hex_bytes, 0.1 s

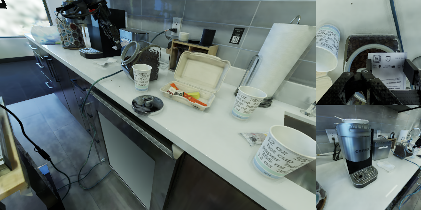R -182 121 656, 34 91 24, -56 -1 83, 54. Camera 302, 5 56 83, 100 -9 0

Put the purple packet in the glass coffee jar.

7FA7E38068027EC805D68
